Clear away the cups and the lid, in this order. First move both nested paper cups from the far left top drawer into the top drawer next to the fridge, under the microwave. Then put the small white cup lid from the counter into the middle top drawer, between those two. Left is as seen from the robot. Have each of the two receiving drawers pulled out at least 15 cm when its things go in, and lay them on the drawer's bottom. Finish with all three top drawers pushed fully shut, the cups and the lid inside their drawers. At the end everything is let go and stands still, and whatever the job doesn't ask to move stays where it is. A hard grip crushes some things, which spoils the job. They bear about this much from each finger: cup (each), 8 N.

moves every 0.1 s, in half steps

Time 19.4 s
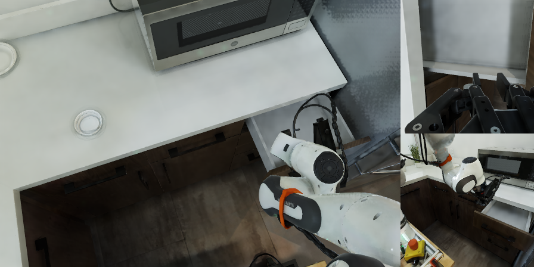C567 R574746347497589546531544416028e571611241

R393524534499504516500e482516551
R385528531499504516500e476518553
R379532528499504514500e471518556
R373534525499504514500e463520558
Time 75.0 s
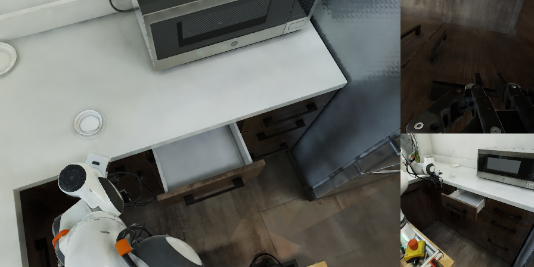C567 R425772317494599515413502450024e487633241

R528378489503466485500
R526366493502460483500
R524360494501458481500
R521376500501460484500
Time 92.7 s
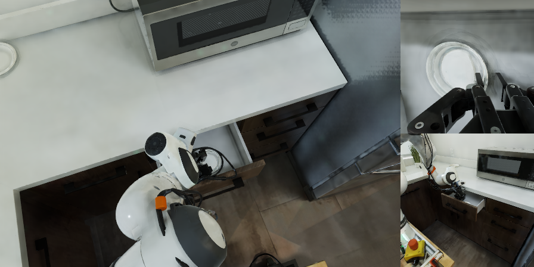C567 R505784343532594512412534468022e494637255

R484428486496500502500
R489410479490502503500
R504400469481504503500
R515396465478504505500
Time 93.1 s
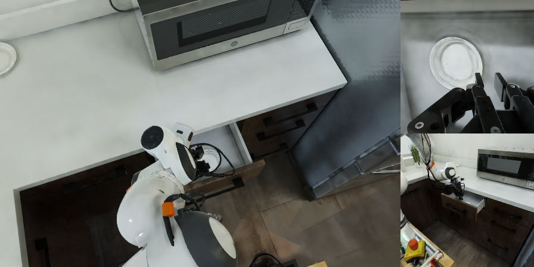C567 R502776342529595510411531468022e496632253

R523396463474504507500
R525400462473506510500
R525402462473506510500
R525404462473506510500
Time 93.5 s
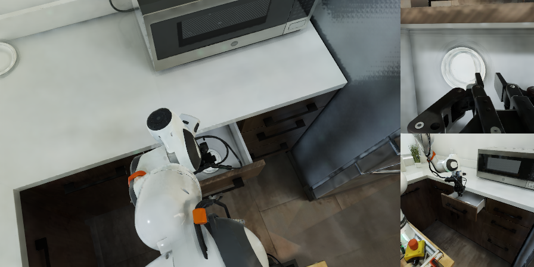C567 R504762338525597498409523466022e506622250

R518430470480504506500
R511454478488504504500
R506478486493502499500
R507492487495502498500
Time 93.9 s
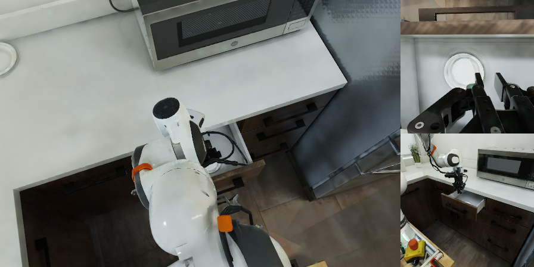C567 R505754335521597491408517466022e512617248

R506496490495502496500
R507496492
R504494495
R502494499
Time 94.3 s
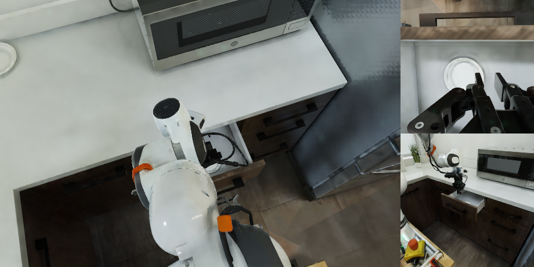C567 R506754334521597489408517466022e512617248

R502494504
R500494504
R500496504
R500496504
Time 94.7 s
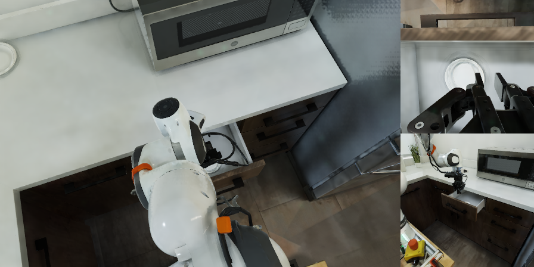C567 R506754334522597489408517466022e512617247

R500498504
hold
hold
hold
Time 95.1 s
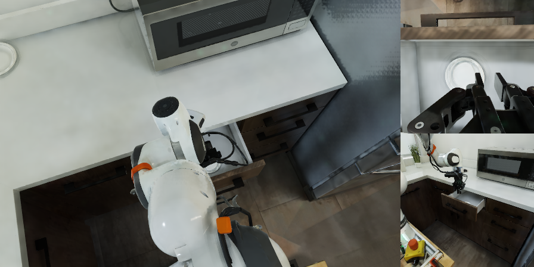C567 R506753334522597489407517466022e512617247

hold
hold
R512502476497500499500
R523502449493500499500
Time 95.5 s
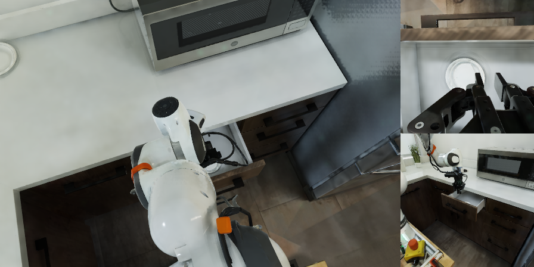C567 R506754333523597489407518467022e512617247

R533502426491500500500
R539498407489502501500
R540494395490502503500
R539492391488502504500
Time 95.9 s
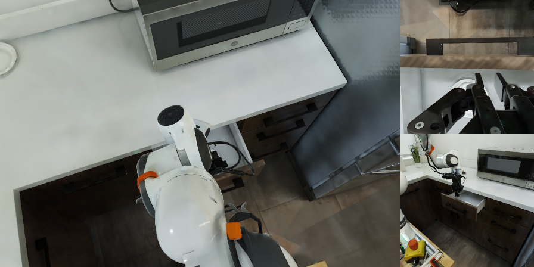C567 R511755325525596484408518466022e514615245

R537492390489502506500
R535494391489502506500
R532510397496500509500
R529526401500500513500
